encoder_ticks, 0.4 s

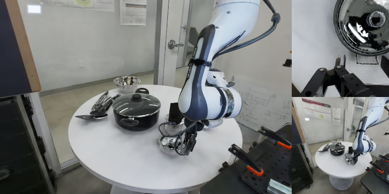R joints 0 41 20 -148 35 196 116, 369 113 23, 7 9 -99, 70 -71 -2, 58. Camera 37 552 518, 74 -51 -45, -56 -83 3
2044,2520,2274,360,2448,4276,3369,58

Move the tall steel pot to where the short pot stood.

2049,2510,2270,353,2451,4273,3373,58
